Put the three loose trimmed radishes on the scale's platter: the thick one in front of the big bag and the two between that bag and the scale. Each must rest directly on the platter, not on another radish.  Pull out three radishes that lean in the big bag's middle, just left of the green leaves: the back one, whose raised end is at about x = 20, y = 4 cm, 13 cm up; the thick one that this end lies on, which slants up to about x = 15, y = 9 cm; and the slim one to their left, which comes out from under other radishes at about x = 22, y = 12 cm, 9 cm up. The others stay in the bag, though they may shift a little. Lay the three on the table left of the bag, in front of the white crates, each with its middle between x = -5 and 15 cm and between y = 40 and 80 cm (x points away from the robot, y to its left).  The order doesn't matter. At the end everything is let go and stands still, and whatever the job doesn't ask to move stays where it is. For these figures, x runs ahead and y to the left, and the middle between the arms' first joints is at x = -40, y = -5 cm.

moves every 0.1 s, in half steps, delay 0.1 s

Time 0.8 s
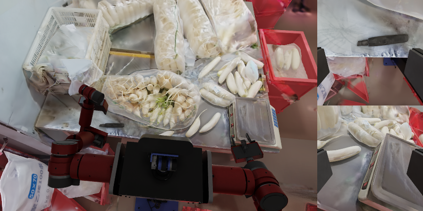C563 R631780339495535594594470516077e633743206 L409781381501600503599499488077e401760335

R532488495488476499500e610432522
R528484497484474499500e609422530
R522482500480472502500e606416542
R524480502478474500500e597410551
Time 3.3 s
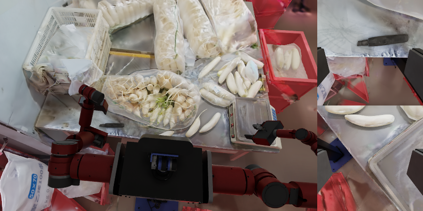C563 R641765342463586536571502570077e682678256 L409781381501600503599499488077e401760335

R542528538495456462500e487464600
R535534551492448459500e479470622
R518540565492440459500e469482639
R497546577491434463500e458498651
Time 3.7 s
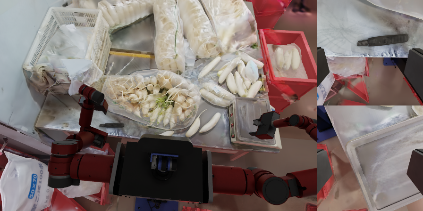C563 R650771351481596521540488591077e678671280 L409781381501600503599499488077e401760335

R470554583489430467500e446516654
R439566584489426473500e434536653
R413576576490428481500e425554642
R391582564489432489500e419568626
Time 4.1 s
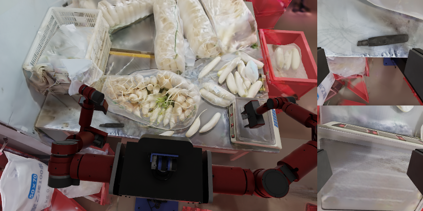C563 R645781367496599510493490599077e668673307 L409781381501600503599499488077e401760335

R378584547489436495500e417576606
R372582532490442499500e418578586
R377574515490452503500e424574567
R392562504492462505500e436564548
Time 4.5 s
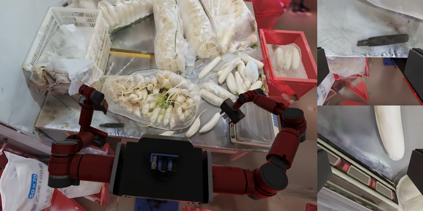C563 R619800378498600501444499583077e650690331 L409781381501600503599499488077e401760335

R417546498494472505500e451548531
R449528497496484502500e469530517
R480510498e489512507
R494502501
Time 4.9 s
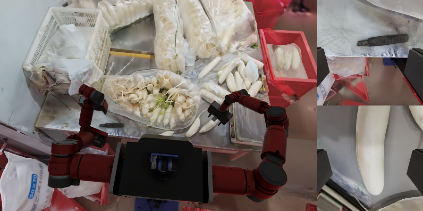C563 R605808378496600497431500572077e641699337 L409781381501600503599499488077e401760335

hold
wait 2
R500536504e492526505
R502608504500502500500e477578508
R503626494e472590507
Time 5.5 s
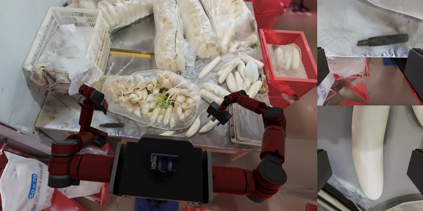C563 R605815379496600497431500572077e640702338 L409781381501600503599499488077e401760335

R501568488e486548501
R499516494
hold
hold
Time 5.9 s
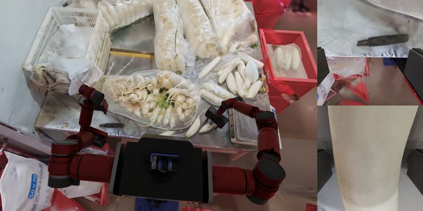C563 R605827378496600496431500573077e637712339 L409781381501600503599499488077e401760335

hold
R500500500500500500460
R500500500500500500460
R500500500500500500460
R500500500500500500460
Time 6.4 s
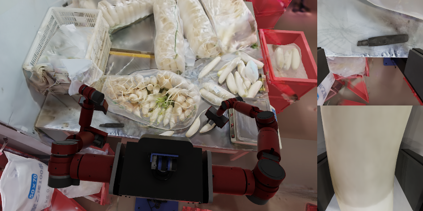C563 R605827378496600497431500573052e637713339 L409781381501600503599499488077e401760335

R500500500500500500460
R500500500500500500460
R500460476
R500420452
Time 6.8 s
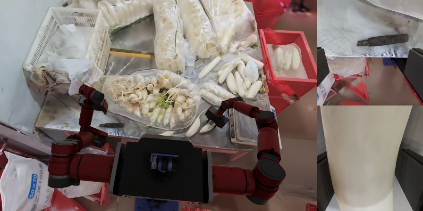C563 R605827378496600497431500573052e637713339 L409781381501600503599499488077e401760335

R507402449
R507402449
R507404449
R505404449
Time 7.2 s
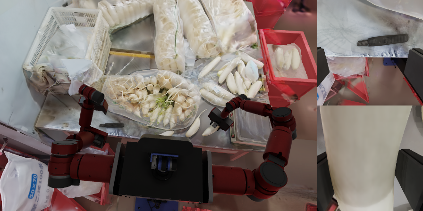C563 R605806365496600496431500572052e646693334 L409781381501600503599499488077e401760335

R505404449e526412459
R505404449
R505402449
R503404449
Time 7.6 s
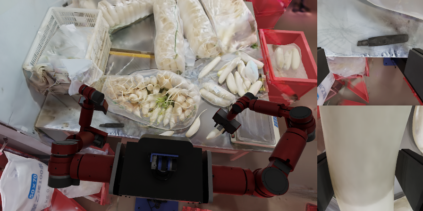C563 R605786353496600496431500572052e652677326 L409781381501600503599499488077e401760335

R501444472
R502484496
hold
hold
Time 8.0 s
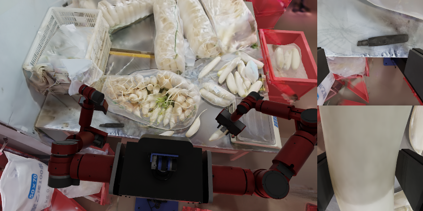C563 R605777348496600496431500572052e655669320 L409781381501600503599499488077e401760335

R504504502498506500490e502502500
R519512508496526500490e504506500
R540524516492552499490e508512499
R558534523486572497490e510520501
R577542529484590497490e514524501
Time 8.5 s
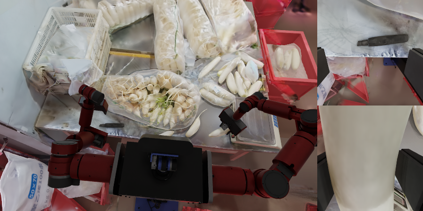C563 R611780351495600493454504589052e656671320 L409781381501600503599499488077e401760335

R596548535486606495490e516528499
R614550538487614491490e518530496
R630550540491618489490e518532496
R644546541495620488490e518532494
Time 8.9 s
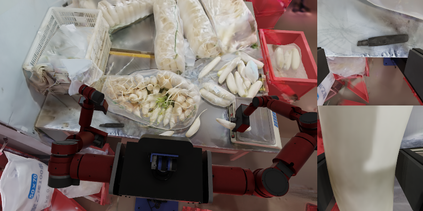C563 R632790359491599489533514593052e659677319 L409781381501600503599499488077e401760335

R654538540499616488490e518532494
R660528535503610486490e517532492
R657518528505600486490e515528493
R645510521509584487490e513524493
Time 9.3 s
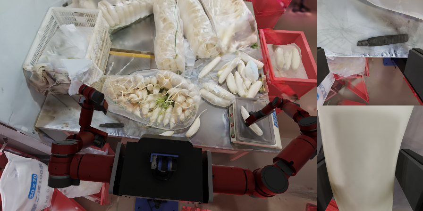C563 R660796367492600495590509543052e663683318 L409781381501600503599499488077e401760335

R622502515509568489490e511520493
R593496509507550491490e509514493
R555496505506528495490e506508495
R520500500502510498490e502502498
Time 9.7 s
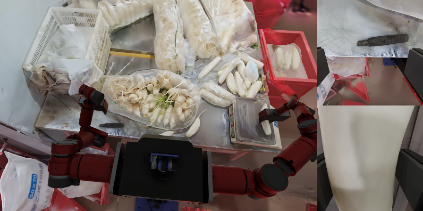C563 R687797371500600504600500490052e665687317 L409781381501600503599499488077e401760335

R506500497
hold
hold
hold
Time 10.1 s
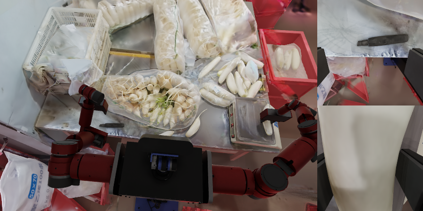C563 R689797371501600504599500488052e665687317 L409781381501600503599499488077e401760335

R500502502
R500504502
R500506500
R500506500
R500506500
R500506502
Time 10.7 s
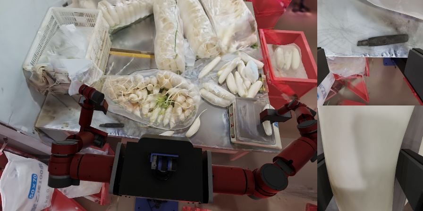C563 R689798371501600505599500488052e665688317 L409781381501600503599499488077e401760335

R500504502
R500504500
R500506500502498500490
R500506500
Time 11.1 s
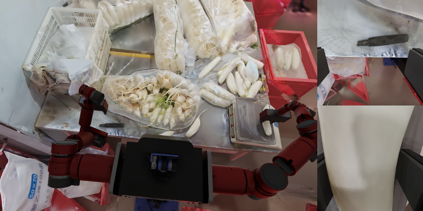C563 R689799371501600505599499488052e665689317 L409781381501600503599499488077e401760335

R500504500
R500504500
R500504500
hold
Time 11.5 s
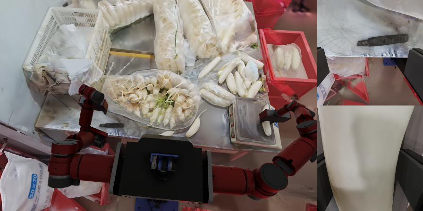C563 R689800371501600505599500488052e666689317 L409781381501600503599499488077e401760335

hold
hold
hold
R498500500500500502519
R498500500500500502519
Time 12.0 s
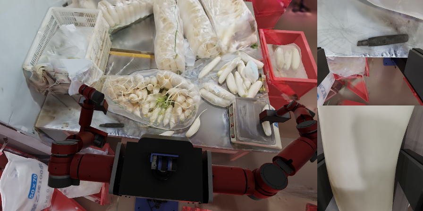C563 R689800371501600505599500488054e666689317 L409781381501600503599499488077e401760335

R502500500500500500514
hold
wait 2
R500456500
R500412500
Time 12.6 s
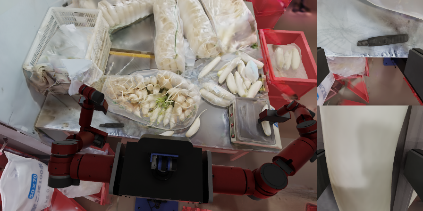C563 R689798371500600505599500489071e666688316 L409781381501600503599499488077e401760335

R484406481
R466416459
R459418450
R459420450
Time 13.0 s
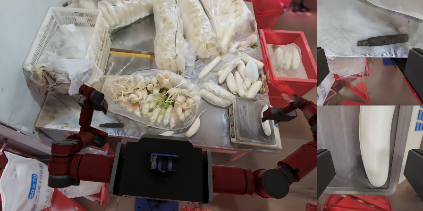C563 R684781364501600505599500488071e667673307 L409781381501600503599499488077e401760335

R457420448
R457420448
R477452472
R496484496
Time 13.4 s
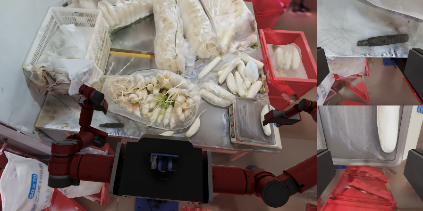C563 R675766354500600505599500489071e668661293 L409781381501600503599499488077e401760335

hold
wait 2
R493502507e497500506
R466504527504500504500e490496519
R431508555511502507500e477494536
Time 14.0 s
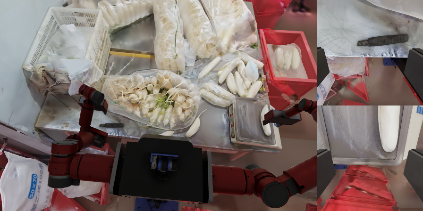C563 R675765354500600506599500488071e668660292 L409781381501600503599499488077e401760335

R396516570513502511500e467494553
R365524579513504515500e456496566
R340530577512508517500e445500577
R318540569510510519500e433506584
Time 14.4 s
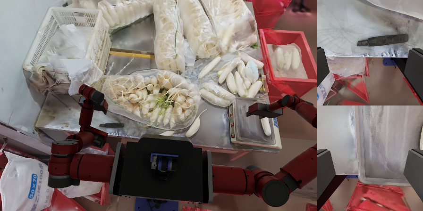C563 R649769371491598517598512484071e660659304 L409781381501600503599499488077e401760335

R304548554508514521500e424512587
R302558530502520522500e416520586
R310566508498524520500e407528583
R322572484494528517500e404534575
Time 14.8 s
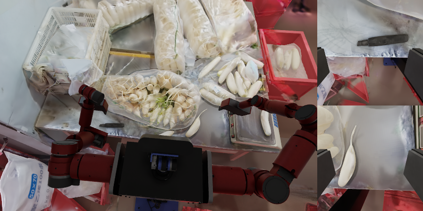C563 R609779382479594526591529471071e644662322 L409781381501600503599499488077e401760335

R342578460491530511500e402538565
R364578442489528507500e403542555
R391574426486528503500e410542544
R414566420486526497500e417540534
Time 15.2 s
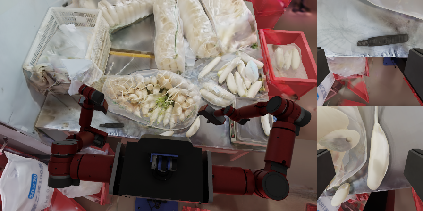C563 R579794374478594526579533448071e624670334 L409781381501600503599499488077e401760335

R437556422487520495500e424536523
R455546426489518495500e437530516
R473534444493512493500e455524510
R483520465496506496500e474514504
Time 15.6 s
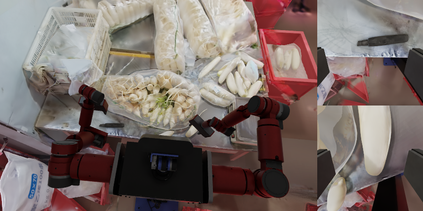C563 R568804361484596522570527434071e611676339 L409781381501600503599499488077e401760335

R491506485e490504501
hold
hold
hold
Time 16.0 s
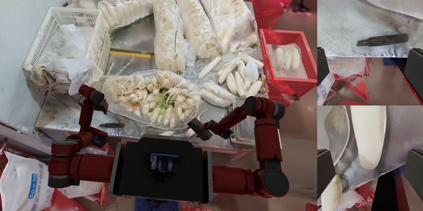C563 R566807357486597521569524432071e607678340 L409781381501600503599499488077e401760335

hold
R498512502500500500489
R496524504498502500489
R496528504498502500495
R496528504
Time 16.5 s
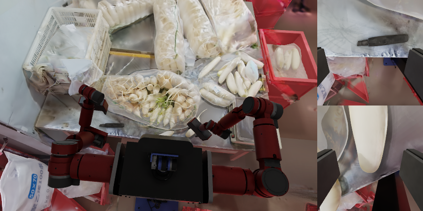C563 R565810358486597520568524431061e607681341 L409781381501600503599499488077e401760335

R496526502
R496518500
R496516502
R496518502
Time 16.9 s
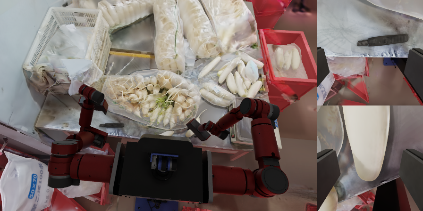C563 R565814358487597520568524431060e606685342 L409781381501600503599499488077e401760335

R494518503
R494516503
R496514502
R496514500
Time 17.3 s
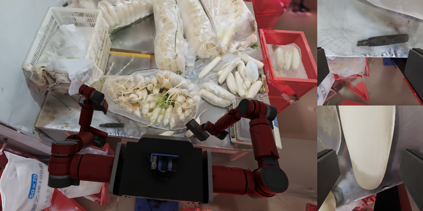C563 R564818359487597520568524431060e605689342 L409781381501600503599499488077e401760335

R496512500
R496512500
R498510502
R498508500
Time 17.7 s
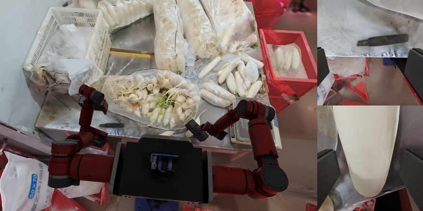C563 R564820359487597520568524431060e605691343 L409781381501600503599499488077e401760335

R498508500
R496508500
R496506502
R498506502
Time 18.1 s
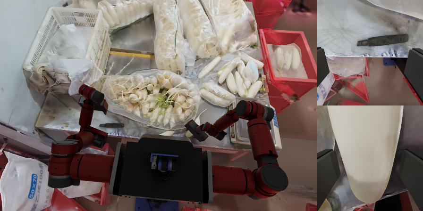C563 R564822360487597520568524431060e605693343 L409781381501600503599499488077e401760335

R498506500
R498506500
R498504500
R498504500
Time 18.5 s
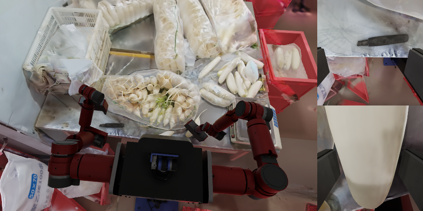C563 R563823360487597520568524431060e604694343 L409781381501600503599499488077e401760335

R498504500
R498504500
R500506500
R500506500
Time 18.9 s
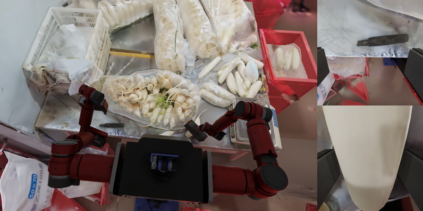C563 R563824360487597520568524431060e604695343 L409781381501600503599499488077e401760335

R498504500
R498504500
R498504500
hold
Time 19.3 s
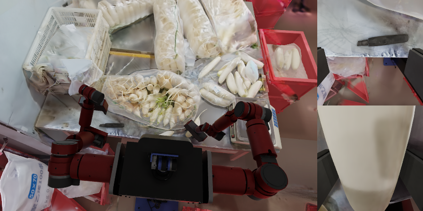C563 R563825360487597520568524431060e604696343 L409781381501600503599499488077e401760335

hold
hold
hold
R500500500500502498460
R500500500500502498460
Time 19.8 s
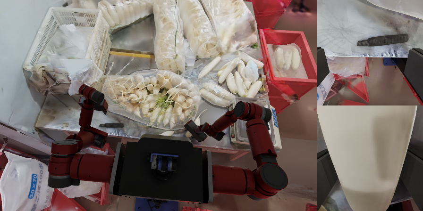C563 R563825360487597520568524431053e604696343 L409781381501600503599499488077e401760335

R500500500500500500460
R500500502500500500460
R500500500500500500460
R524472500
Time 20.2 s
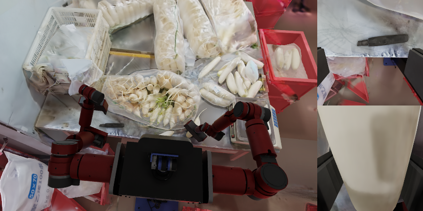C563 R563825360487597520568523431046e604695343 L409781381501600503599499488077e401760335

R550444499
R561434504
R561434504
R561432504
